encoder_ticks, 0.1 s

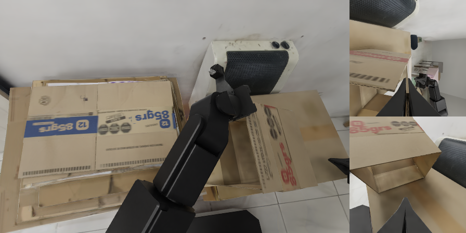R joints -2 41 6 -75 -14 63 -20, 364 -268 154, 46 87 -20, 88 -47 1, 0. L joints 42 -25 -40 89 103 32 -51, 521 52 291, 30 -81 -50, -4 -53 84, 2. Camera 315 322 733, 38 -15 -92, -12 -99 11
2030,2516,2117,1190,1894,2768,1821,0,2524,1761,1597,3058,3216,2407,1471,2

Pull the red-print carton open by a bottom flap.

2030,2516,2117,1190,1894,2768,1821,0,2503,1724,1589,3030,3234,2369,1475,0
